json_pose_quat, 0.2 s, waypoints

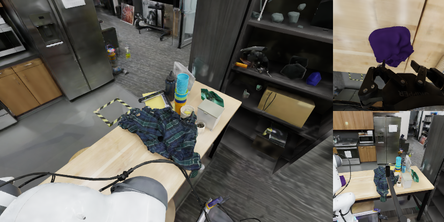R 620 262 191, 0 0 -100, -3 100 0, 88. Camera 142 37 904, 40 -56 -73, -80 -59 1
{"arm": {"position": [0.620, 0.262, 0.191], "rotation": [0.001, 0.017, -1.000, 0.001], "gripper": 0.088}}

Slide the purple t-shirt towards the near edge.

{"arm": {"position": [0.619, 0.256, 0.144], "rotation": [0.002, 0.016, -1.000, 0.001]}}
